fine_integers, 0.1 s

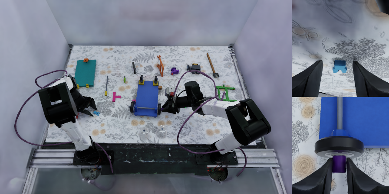R 243 -52 67, 8 91 -40, 100 -9 -2, 17. L 252 347 12, -9 -19 -98, 93 -38 -1, 38. Camera -194 36 937, 50 1 -86, 0 -100 -1
24274,-5218,6661,-15965,-14352,-10201,1691,25220,34703,1202,25080,16865,-2700,3792

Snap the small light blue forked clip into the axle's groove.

24281,-5213,6655,-15962,-14354,-10207,0,25229,34690,1205,25067,16872,-2702,3327
